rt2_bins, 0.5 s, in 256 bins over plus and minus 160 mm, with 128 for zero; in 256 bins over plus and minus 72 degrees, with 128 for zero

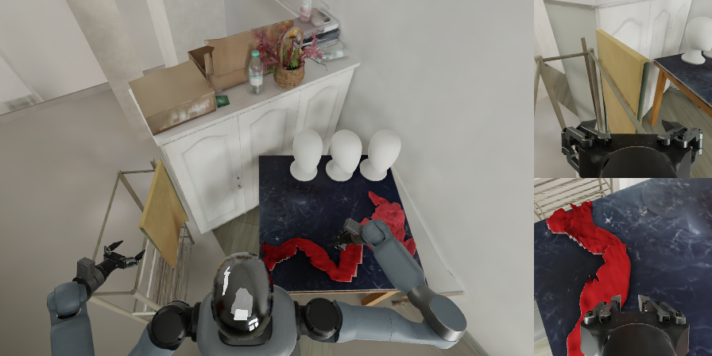R 369 -371 110, 20 37 -91, 89 -46 0, 28. L 299 461 283, 77 -30 -56, -36 -93 0, 103. Camera -109 -36 1384, 55 -3 -83, -2 -100 2

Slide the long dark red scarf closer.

0 133 135 109 128 128 128 185 128 128 128 128 128 128 0
